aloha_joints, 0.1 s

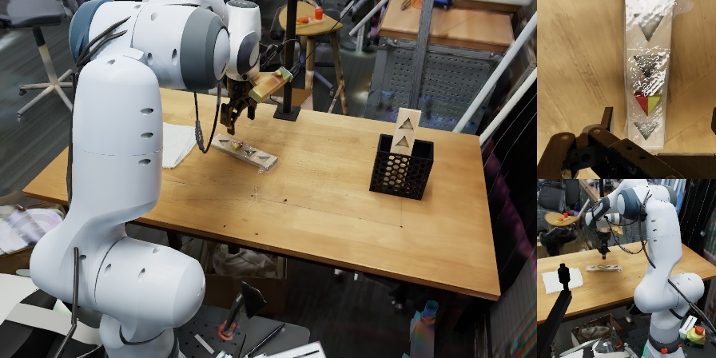R joints 2 23 2 -105 2 130 -71, 647 59 101, 3 5 -100, -96 29 -1, 88. Camera -300 -320 805, 71 23 -66, 30 -95 1
[0.036, 0.399, 0.042, -1.827, 0.041, 2.266, -1.232, 1.00]

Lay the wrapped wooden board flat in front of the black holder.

[0.066, 0.451, 0.029, -1.738, -0.010, 2.201, -1.188, 1.00]
